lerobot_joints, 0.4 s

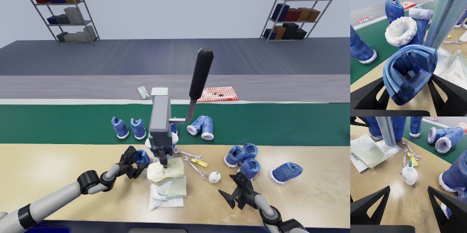R joints -51 67 -108 -63 73 -48 -33, 345 -379 72, 58 58 -58, 71 -70 0, 88. L joints -15 47 -49 -115 34 21 3, 448 24 80, 59 -59 -55, -71 -71 0, 73. Camera 172 -161 739, 65 3 -76, 2 -100 -2
{"right_j1.pos": -51.1, "right_j2.pos": 67.3, "right_j3.pos": -108.4, "right_j4.pos": -63.4, "right_j5.pos": 72.6, "right_j6.pos": -47.7, "right_j7.pos": -32.7, "right_grip.pos": 98, "left_j1.pos": -15.0, "left_j2.pos": 46.7, "left_j3.pos": -48.8, "left_j4.pos": -114.6, "left_j5.pos": 34.2, "left_j6.pos": 21.3, "left_j7.pos": 3.1, "left_grip.pos": 81}

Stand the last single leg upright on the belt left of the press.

{"right_j1.pos": -51.1, "right_j2.pos": 67.3, "right_j3.pos": -108.4, "right_j4.pos": -63.4, "right_j5.pos": 72.6, "right_j6.pos": -47.7, "right_j7.pos": -32.7, "right_grip.pos": 100, "left_j1.pos": -15.3, "left_j2.pos": 47.5, "left_j3.pos": -48.6, "left_j4.pos": -116.0, "left_j5.pos": 34.9, "left_j6.pos": 22.0, "left_j7.pos": 3.5, "left_grip.pos": 36}
